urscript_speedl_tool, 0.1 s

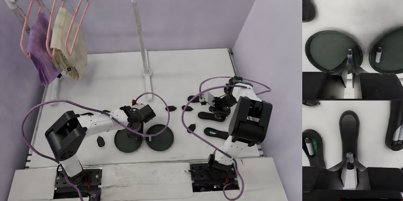R 332 929 456, -32 94 6, 17 0 99, 14. L -84 933 344, -2 96 27, 100 3 -3, 9. Camera 967, -1 86 50, 100 1 0

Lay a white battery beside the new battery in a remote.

speedl(in_tool([0.000, 0.000, 0.000, 0.00, 0.00, 0.00]), a=5) # right
rq_move(215) # right
speedl(in_tool([0.086, -0.125, -0.018, -0.08, -0.08, 1.25]), a=5) # left
rq_move(255) # left
